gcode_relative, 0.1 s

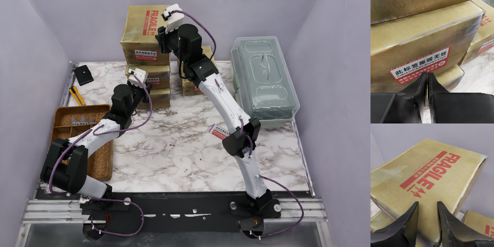R 529 92 393, 80 60 0, 60 -80 2, 25. L 442 152 202, 93 -35 -13, -35 -94 0, 0. Camera -133 -19 982, 46 1 -89, 4 -100 1

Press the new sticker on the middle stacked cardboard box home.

T1 G91 G1 X0.0 Y0.0 Z0.0 A-0.2 B0.0 C0.0 S26.0
T2 G91 G1 X2.8 Y0.0 Z0.1
